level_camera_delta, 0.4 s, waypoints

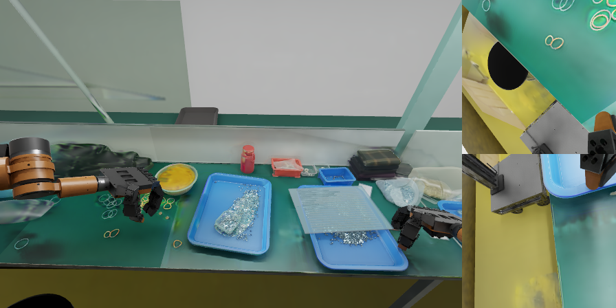R 628 714 448, -31 90 -30, -72 -43 -54, 105, tips -96 -61 159, -146 -171 143, -123 -192 135, -38 -90 42, -19 -109 34. L -296 618 487, -4 92 -40, 8 40 91, 48, tips -96 74 149, -102 123 152, -77 141 150, -38 91 41, -19 109 34. Base. Camera 1553, 0 59 81, 100 0 0

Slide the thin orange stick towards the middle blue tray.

R509500485500490500499t500500500r500500500l500500500 L500500500500500500499t500500500i500500500m500500500r500500501l500500500 B500500500
